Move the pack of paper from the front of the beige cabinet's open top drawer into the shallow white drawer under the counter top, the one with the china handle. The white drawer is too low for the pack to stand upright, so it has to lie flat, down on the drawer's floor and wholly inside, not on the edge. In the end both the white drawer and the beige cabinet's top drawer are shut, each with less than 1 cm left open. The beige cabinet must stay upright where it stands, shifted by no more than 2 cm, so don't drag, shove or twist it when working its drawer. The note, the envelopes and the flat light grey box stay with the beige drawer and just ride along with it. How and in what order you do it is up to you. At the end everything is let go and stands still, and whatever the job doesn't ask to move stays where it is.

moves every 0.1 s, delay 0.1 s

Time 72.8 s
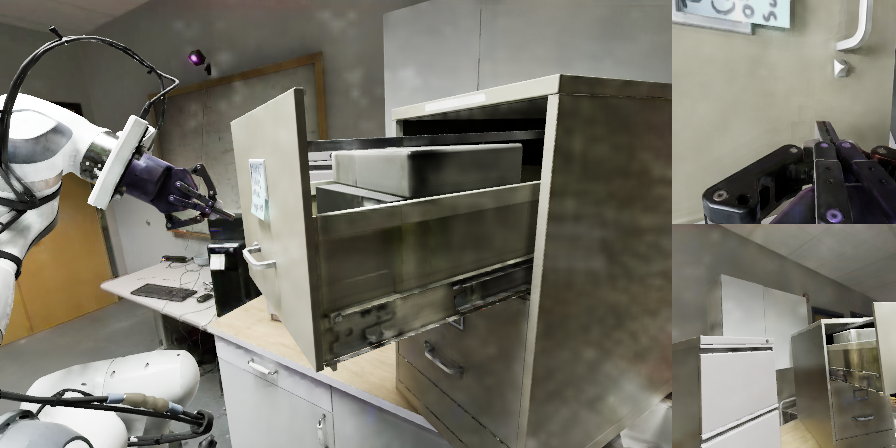C513 R456528392583553516452584476000e422567294

R508485501501503495500
R506486501501503495500
R505486501501503495500
R505486501501503495500
R505486501501503495500
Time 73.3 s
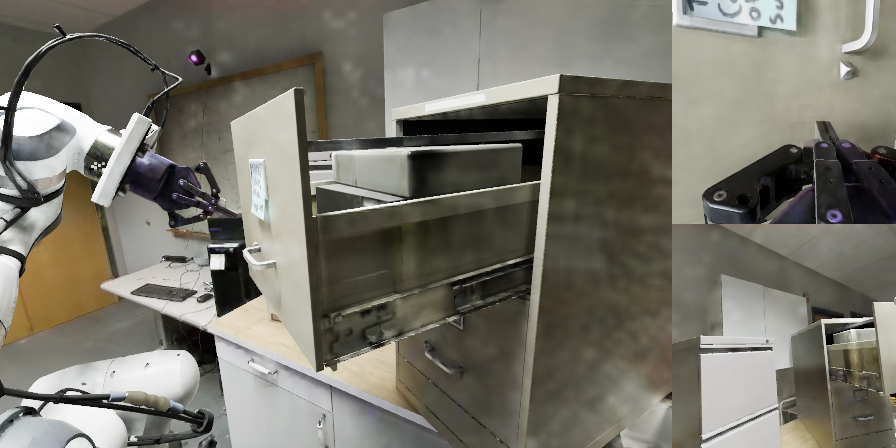C513 R457527392584552516452584476000e422566295

R504489501500502495500
R502492501500501497500
R501496501
R500498499
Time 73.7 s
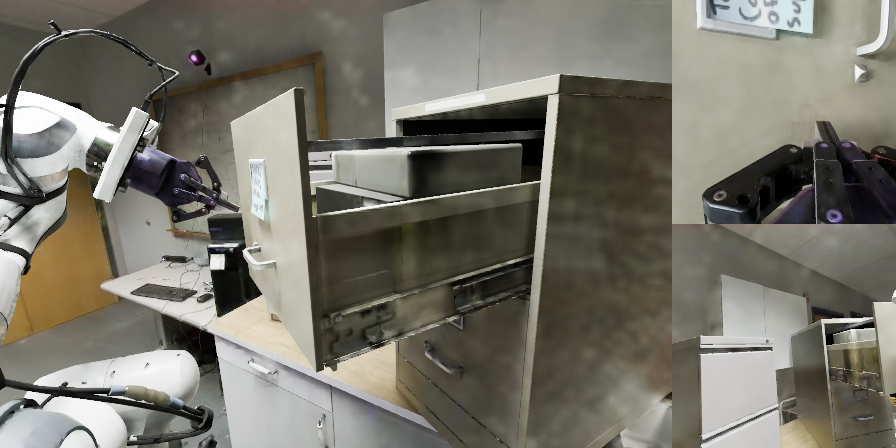C513 R458525392586549514455586477000e422565295

hold
hold
hold
hold
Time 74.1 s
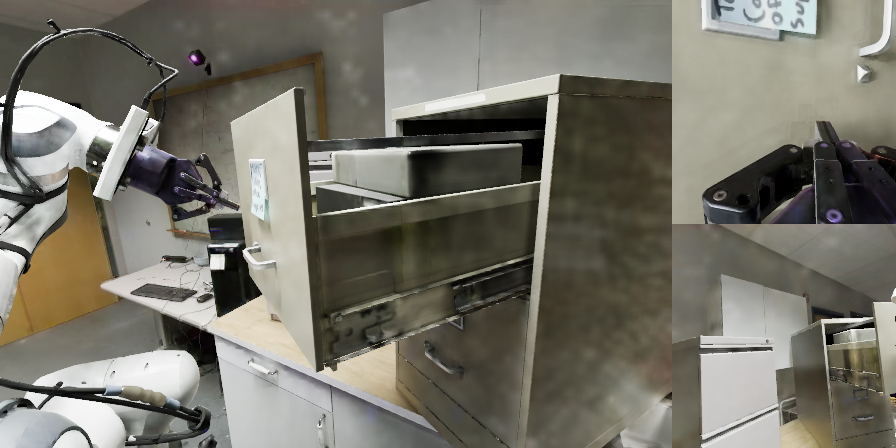C513 R458524392586549514455586477000e421565295

R502501501
R505501503
R508501504
R511501505
R513502506
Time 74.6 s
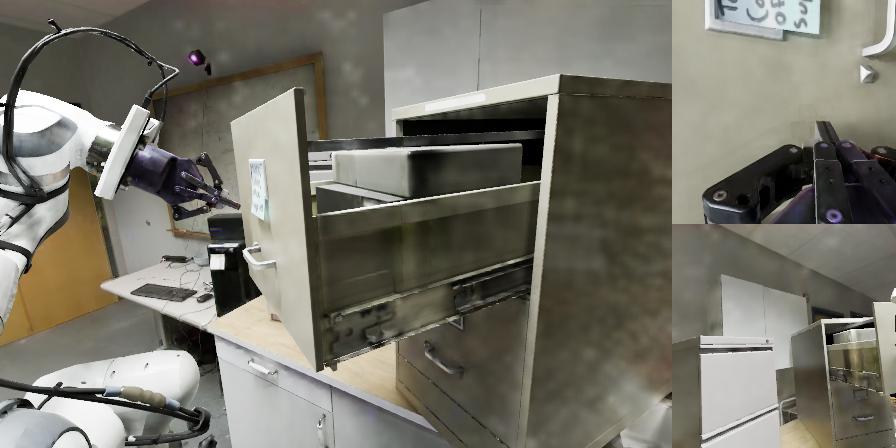C513 R459524392586549514455586477000e421565295

R513502507
R516503509
R521503512
R531503517
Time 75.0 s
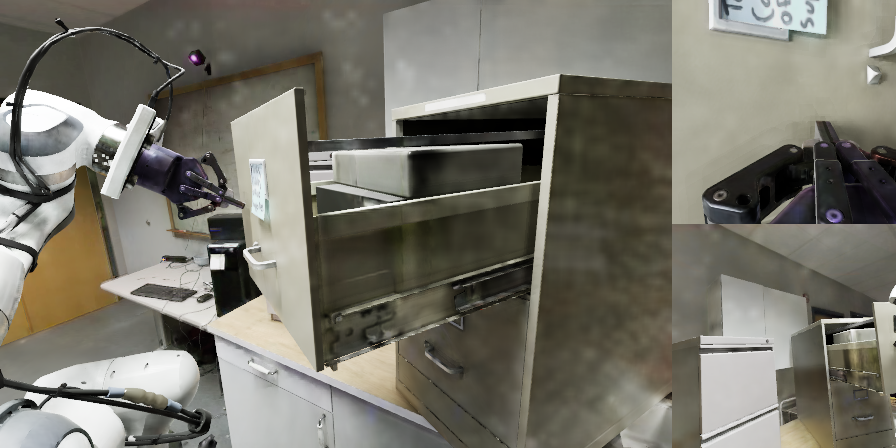C513 R460524393586549514455586477000e421564295

R541503522
R550503527
R555503530
R550503527
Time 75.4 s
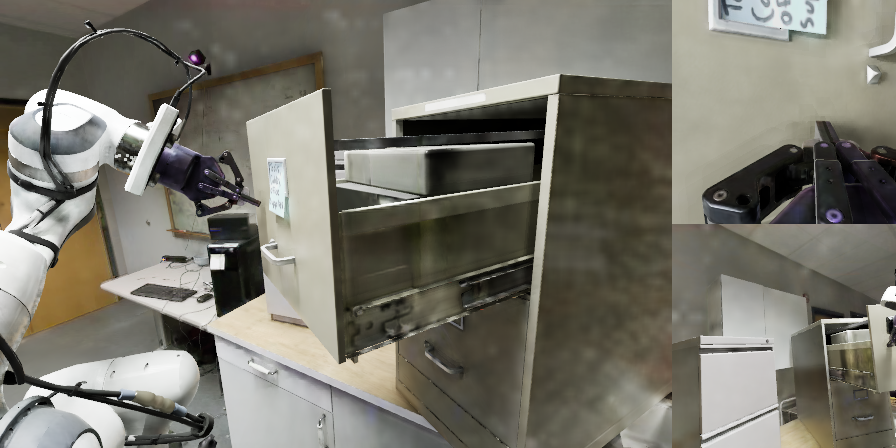C513 R468524397586549515454586477000e423563296

R550503527
R549503527e513488510
R551503528e512486511
R541503523
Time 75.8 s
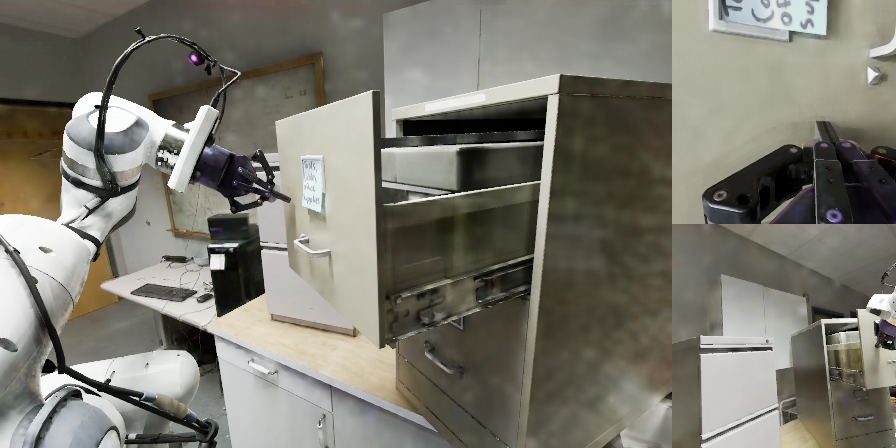C513 R481524403586548514455587477000e426561298

R543503524
R545503525
R549503527
R542503523
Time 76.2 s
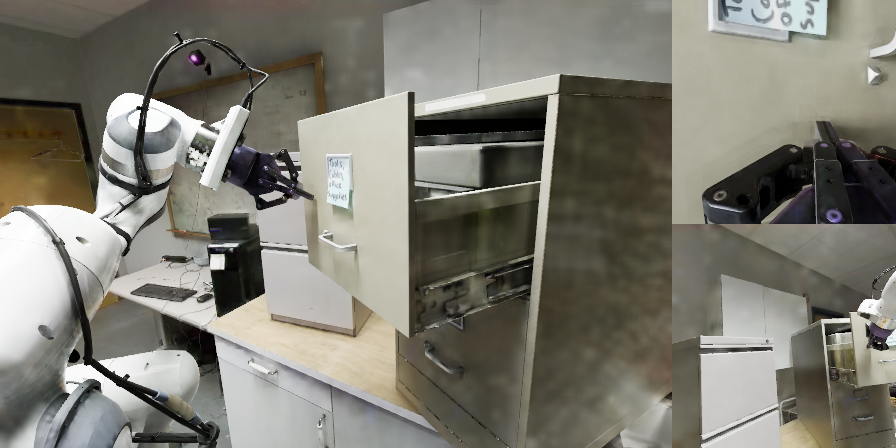C513 R491524408586548515456587477000e428559300

R545503525
R546503527
R550502530
R542502526e513482518
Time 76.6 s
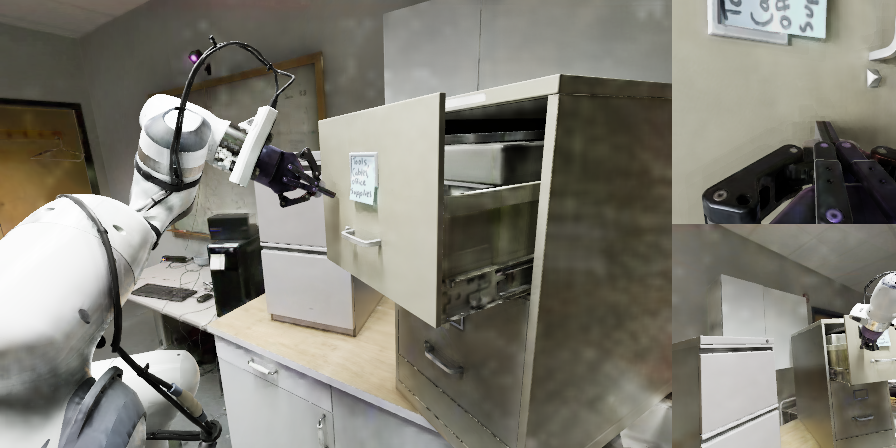C513 R501524413586548514456587477000e430555303

R545503527e513481520
R547503528
R550503530
R543503526
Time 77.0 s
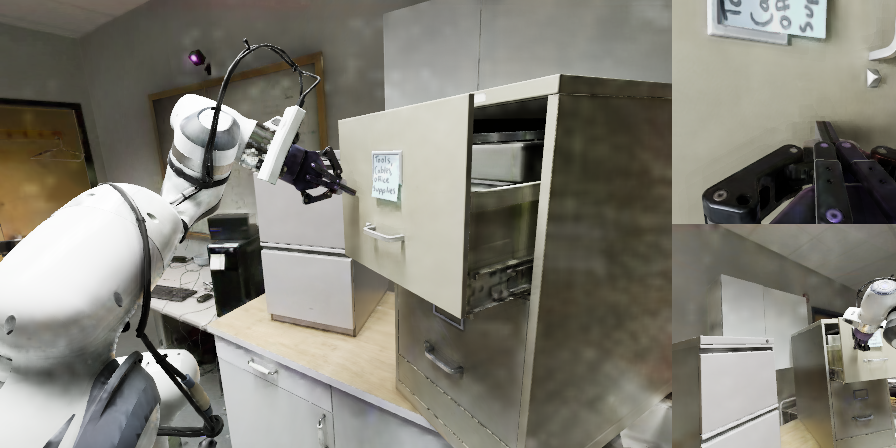C513 R512524418586548515455587477000e433551307

R545503527
R547502529
R551502531
R542502527e515483525
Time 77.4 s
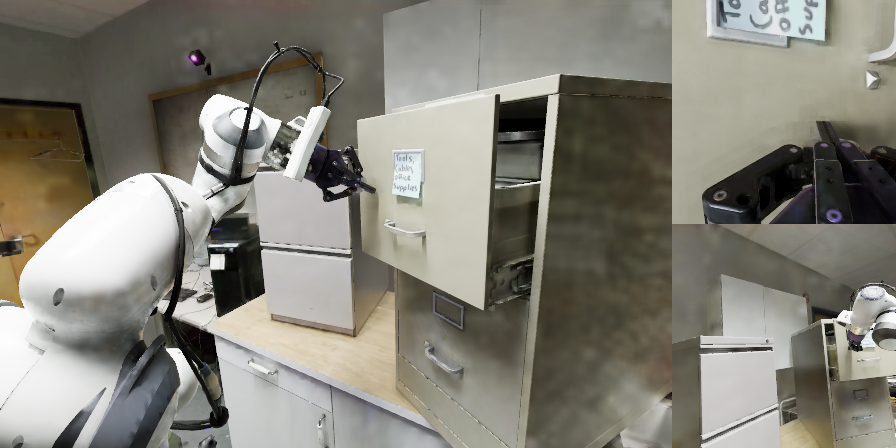C513 R524524423586549514455586477000e437547312

R544502528e514482527
R544502528
R539502526
R539502526
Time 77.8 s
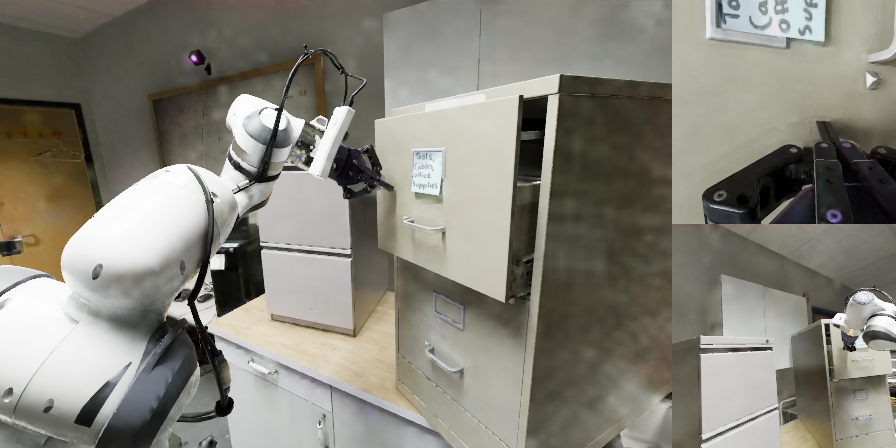C513 R534524428586549515455586477000e440544317

R537502525
R531502522
R528502521
R525502520
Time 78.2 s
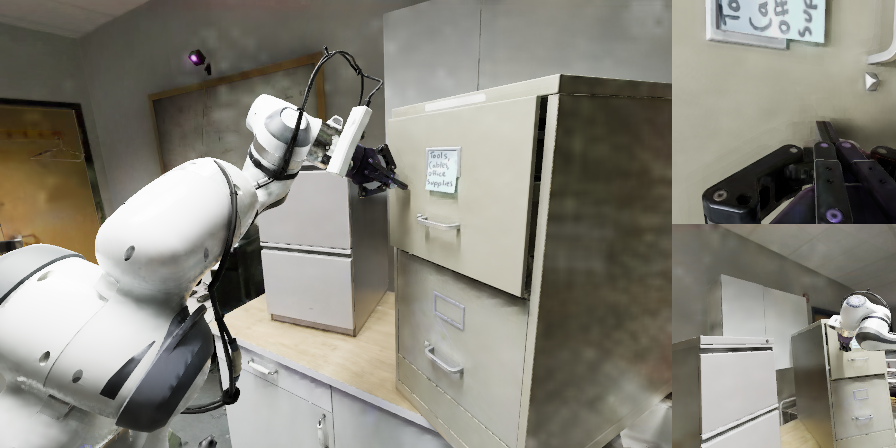C513 R540524431586549514454586477000e442542321

R521502518
R520502518
R519502517
R517502517
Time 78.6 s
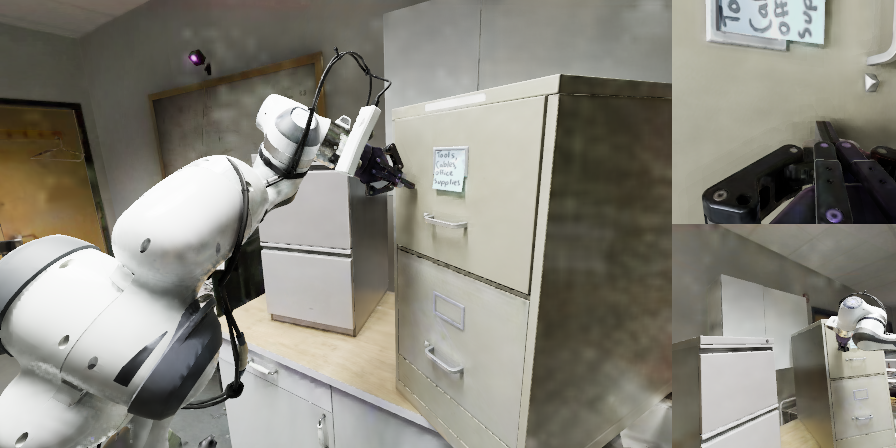C513 R544524433586549514454586477000e444541324

R517502517
R520502518
R521502519
R521502519
R521502519
R521502519
R521502519
R521502519
R521502519
R521502519
R521502519
R508496515501500499522
R495489511501500499522
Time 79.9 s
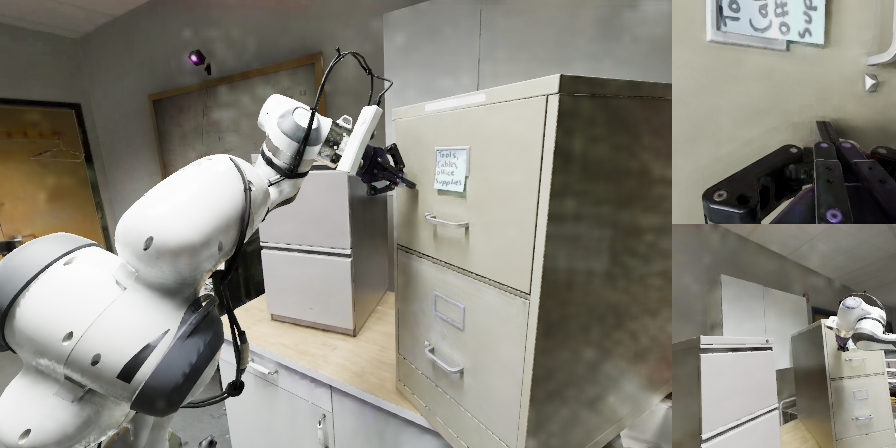C513 R545524433586550513454586477001e444541324

R489485509501499499520
R478478507502499499532
R468477503501499499523
R463483501500499501521
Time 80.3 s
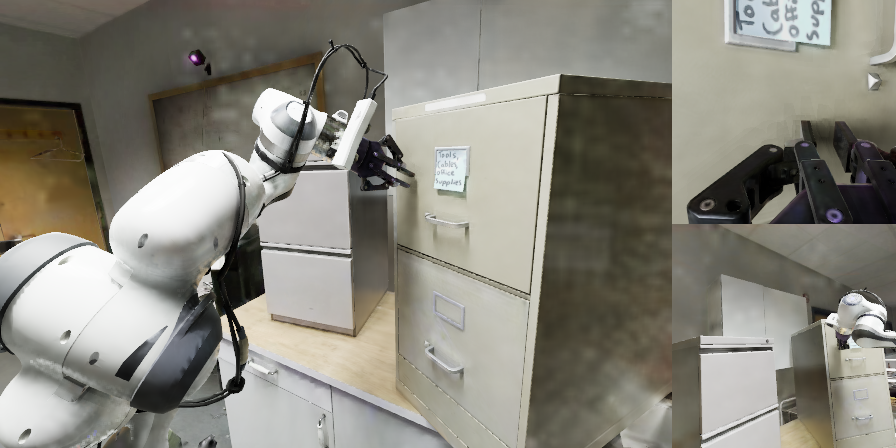C513 R542519432587548514455587478027e443540324

R456488499499500502536
R454493498499499504527
R455497498499499504519
R465503500499499504510e488496495
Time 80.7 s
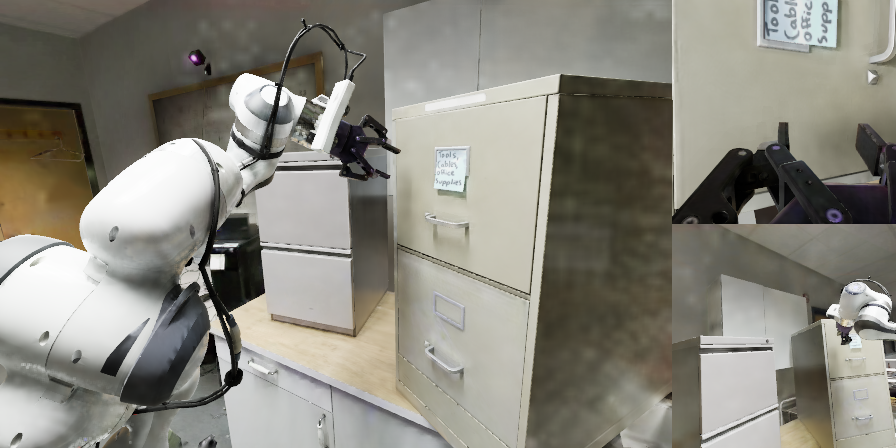C513 R532511430588546513457588478060e440539323

R469506500499499504524e489497496
R473507500499499504522
R473507501498499504519
R474507502499499504510
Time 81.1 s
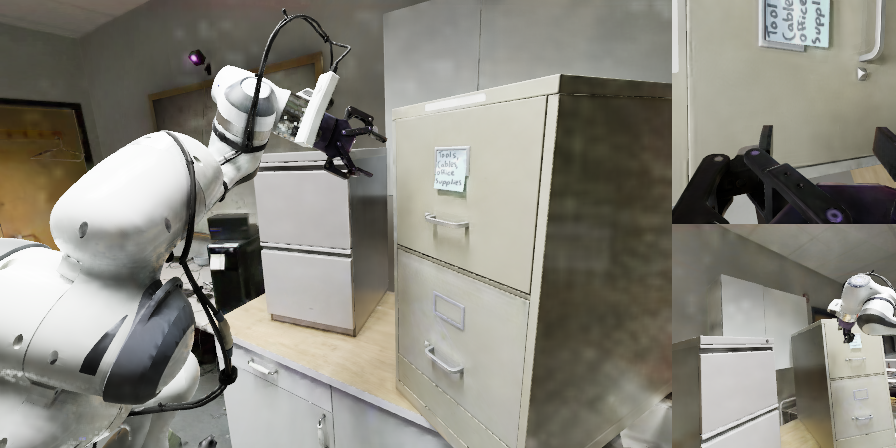C513 R525508429588546514457588478087e436538321

R476508503499499504500
R478508503499499504500
R479509502499500504500
R479509502499500505500
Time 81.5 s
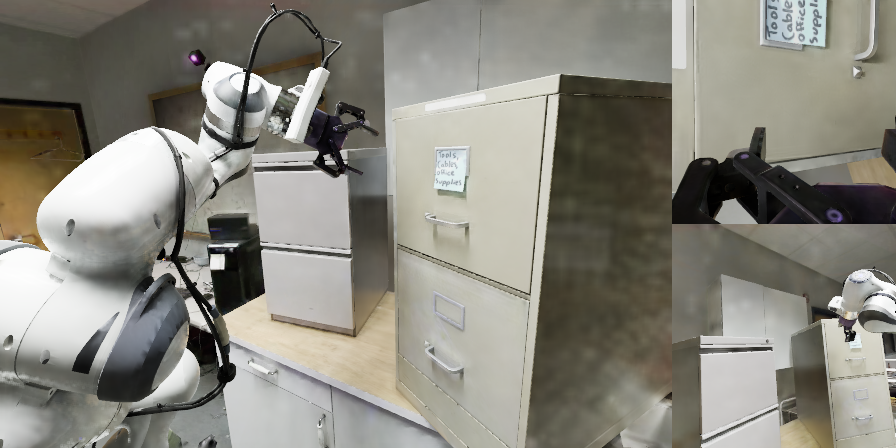C513 R522506428588546513457588478088e435538321

R480509502499499504500
R482509503499499504500
R485510503499499504500
R487512503499499504500
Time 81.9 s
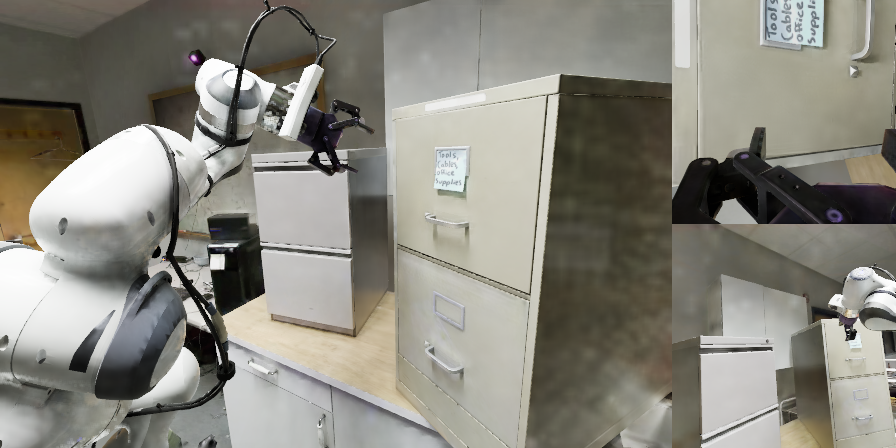C513 R520505428588546513457588478088e434537321

R488513504499499504500
R488513504499499504500
R488513504499499504500
R490510504500499503500
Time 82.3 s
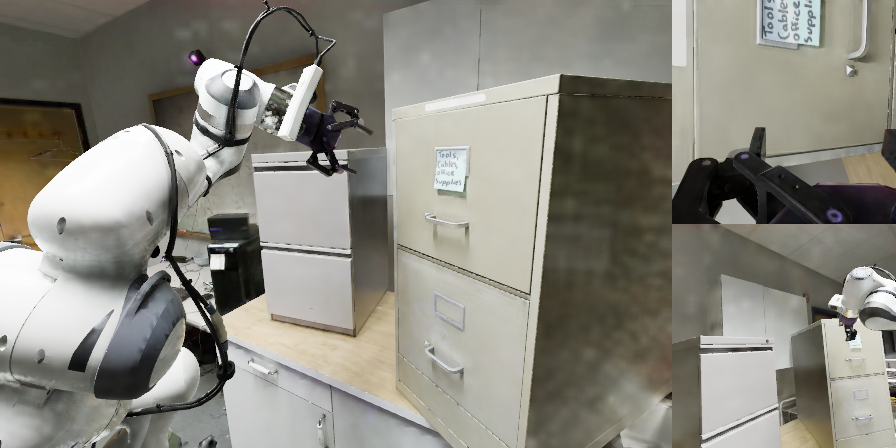C513 R518507428587548513456587477088e434537321

R493506502
R496503501
R498502500
hold
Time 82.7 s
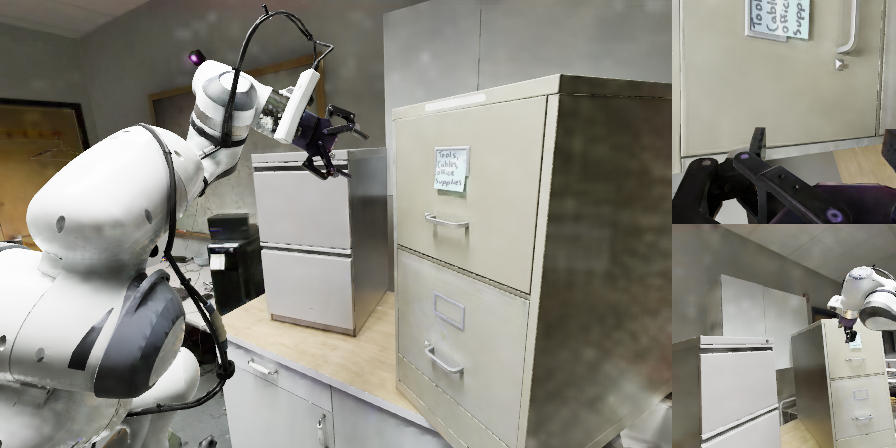C513 R517508429586549513455586476088e434537321

hold
hold
hold
hold
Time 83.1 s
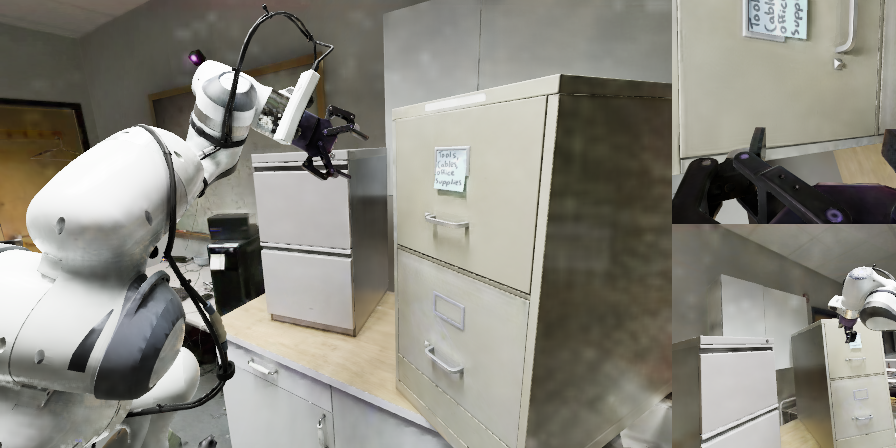C513 R517508428586549514454586477088e434538320

hold
hold
hold
hold
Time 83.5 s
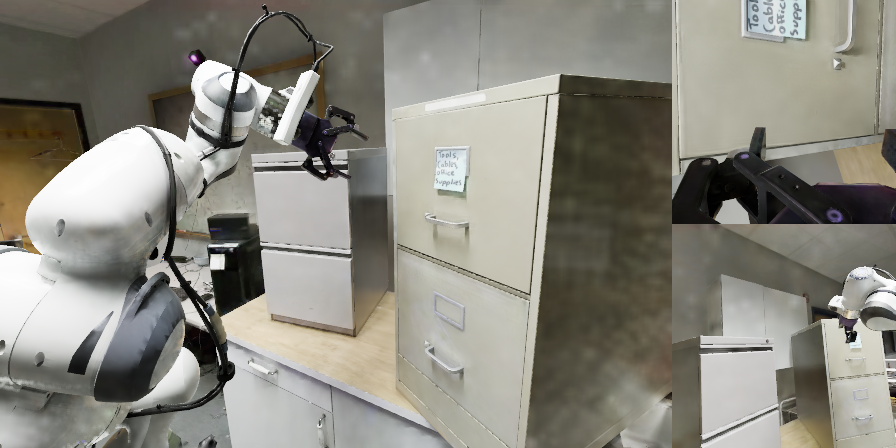C513 R517508428586549514454586477088e434538320

hold
hold
hold
hold
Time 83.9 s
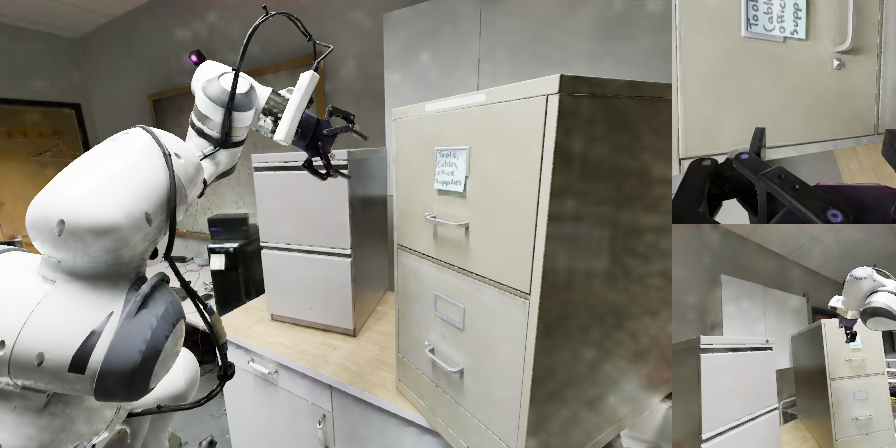C513 R516508428586549514454586477088e434538320

hold
hold
hold
hold
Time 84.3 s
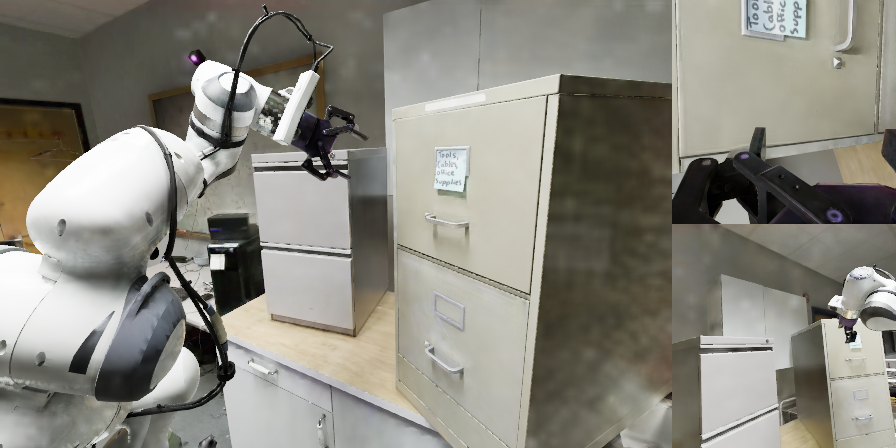C513 R516508429586549514454586477088e434538320

hold
hold
hold
hold
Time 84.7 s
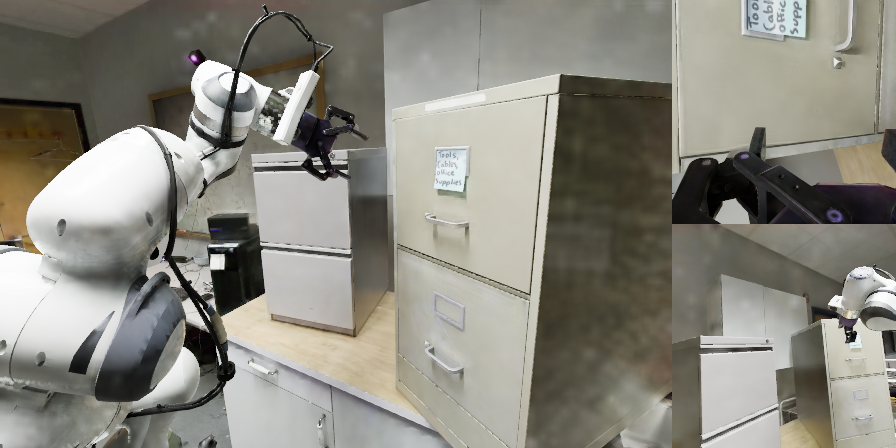C513 R516508429586549514454586477088e434538320

done
